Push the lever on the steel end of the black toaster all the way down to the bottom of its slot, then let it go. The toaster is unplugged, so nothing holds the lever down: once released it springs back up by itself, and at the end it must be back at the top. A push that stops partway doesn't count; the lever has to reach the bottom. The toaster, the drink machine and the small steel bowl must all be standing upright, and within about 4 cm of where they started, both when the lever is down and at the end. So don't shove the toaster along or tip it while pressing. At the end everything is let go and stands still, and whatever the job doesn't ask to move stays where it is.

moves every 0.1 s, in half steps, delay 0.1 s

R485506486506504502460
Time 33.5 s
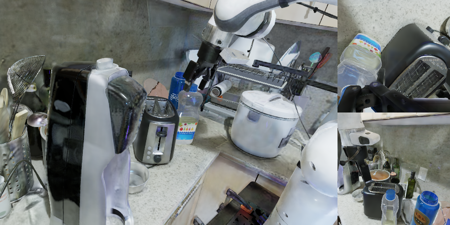C524 R534561424482598508432493427087e619473326

R473512470509508504460
R455522451515514506460
R449528435519518507460
R463522445517514507460
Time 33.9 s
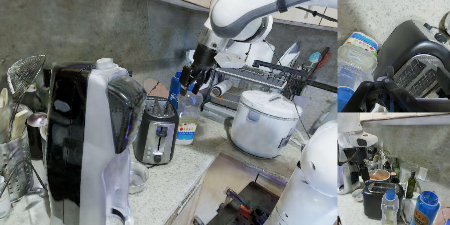C524 R526565418481597514428496431050e618473324

R467526444519514507460
R468530448520516509460
R472526456519516507464
R474530456517514507474
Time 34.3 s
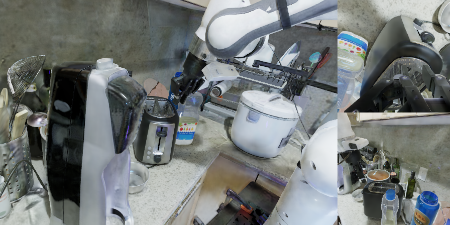C524 R520570410479595523424499435012e618474320

R479530461515514506483
R481528468515512506493
R486524476514512504500
R493516486512510503500
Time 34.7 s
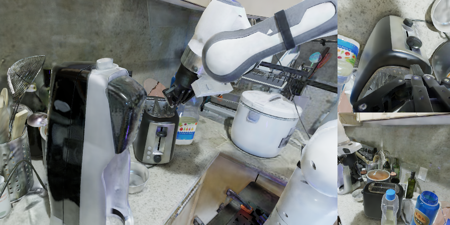C524 R515575404478593529421500439000e617474318

R496512491512508503500
R499510496510508503500
R499510498510506503500
R499510498508506500500
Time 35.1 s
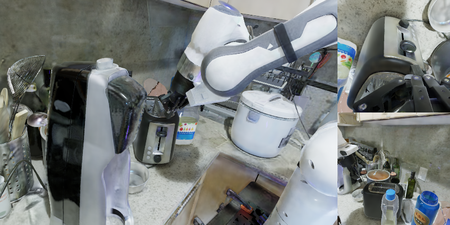C524 R514577402477592532419500441000e616474317

R497510497508506500500
R497510497508506500500
R496508499506504502500
R499506504506504502500
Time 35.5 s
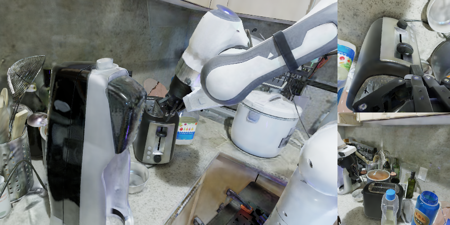C524 R513579400478591534418501443000e615474315

R500504506
R502502509
R502500509
R502500509
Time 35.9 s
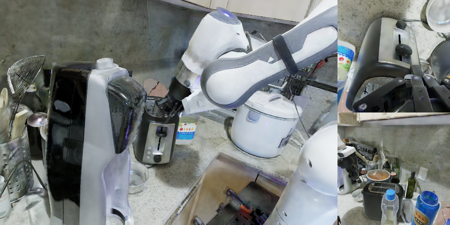C524 R513579400477591535418501443000e614474315

R502500509
R500500506
hold
hold
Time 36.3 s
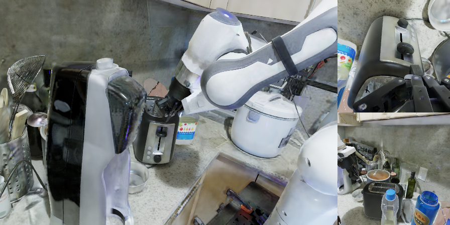C524 R513579401478591536417502444000e614474315

hold
hold
R501520502499500502500
R503540503497498505500
R505562505496498507500
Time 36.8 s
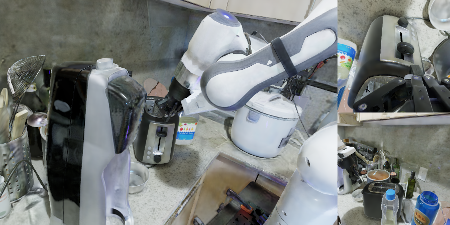C524 R513582401476590536417501444000e612474317

R504576507496498509500
R504580507493498511500
R502582507493498511500
R500580506494498509500
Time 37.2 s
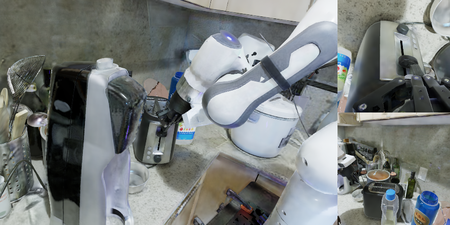C524 R513591402471589535418496443000e606472322

R500578506496498509500
R499574504496498509500
R499570502494498507500
R499554502495500505500
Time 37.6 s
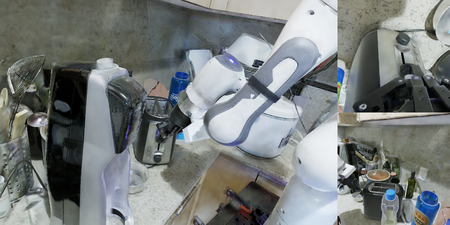C524 R514602402466588533419490442000e596470332

R499548502495500505500
R499540502
R499534502
R499530502498498501500
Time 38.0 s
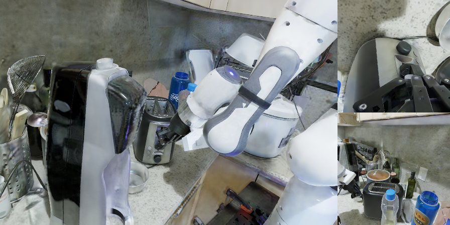C524 R513608402464587532419487443000e590471338

R499526504
R503522505
R502520507
R502518507
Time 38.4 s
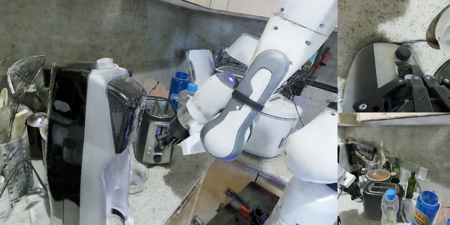C524 R513610402463587532419486443000e587471341

R502518507
R502518507
R502518507
R502514507
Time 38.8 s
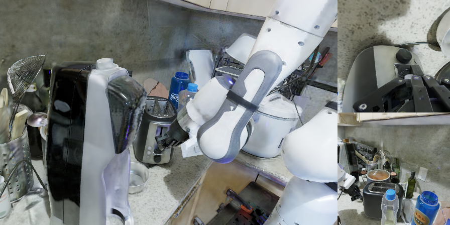C524 R513611401462587532419486443000e586471343

R504512507
R504512507
R504512507
R504512507
R504512507
R504512507
R504512507
R504512507
R504512507
R504512507
R504512507
R504512507
R507490506
R507468506500498494500
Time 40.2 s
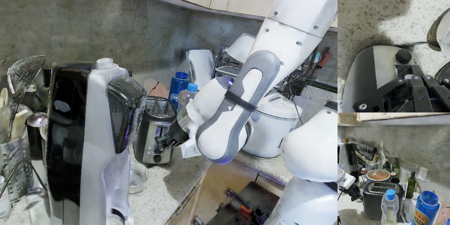C524 R513611401462587531420485442000e588471342

R514434504501502490500
R518398503503504488500
R518364496507506487500
R518342486507506489500
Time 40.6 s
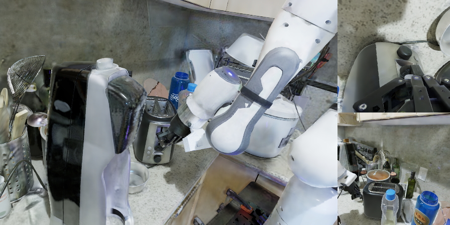C524 R514604402467589530419489442000e597471335

R523340475506506493540
R531348469505506495540
R536376466501504496540
R536402466499504496540
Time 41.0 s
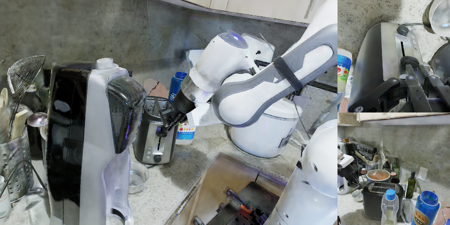C524 R516583400471589536417496444021e618474320

R526438472497502497540
R518466480496500499540
R510486484494500500540
R506496485492498500539
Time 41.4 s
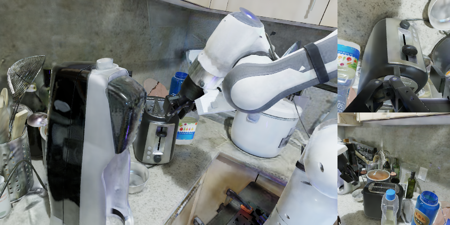C524 R519575399473588538416498445062e628479314

R506500485492498500530
R506500485492498500521
R503498488494498498512
R502496492
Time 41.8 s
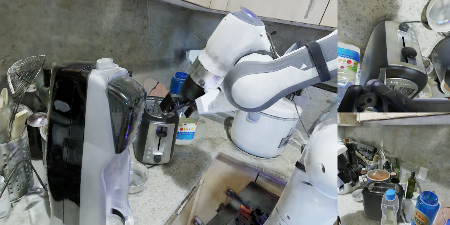C524 R520576397473590535416496446087e629479314

R501496496
R500496500
hold
hold
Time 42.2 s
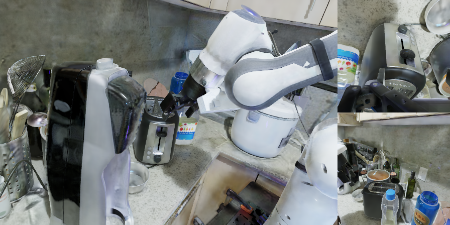C524 R520575397473590534417496445087e630479314

hold
hold
hold
hold
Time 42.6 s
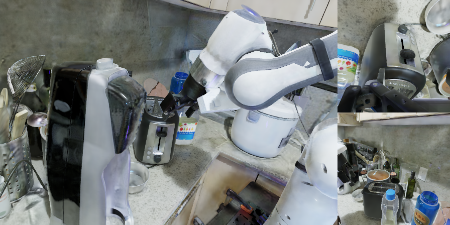C524 R520575397473590534417496445087e630479314

hold
hold
hold
hold
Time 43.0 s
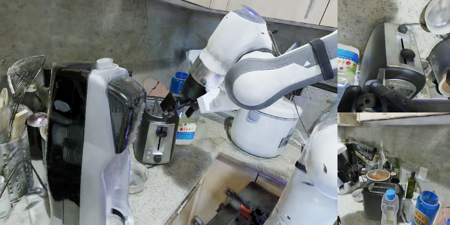C524 R520575397473590534417496445087e630479314

hold
hold
hold
hold
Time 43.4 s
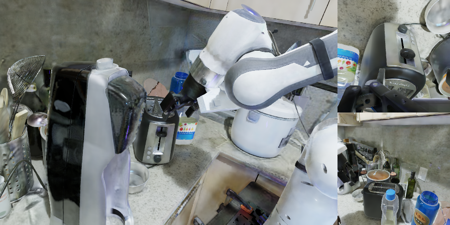C524 R520575397473590534417496445087e630479314

done
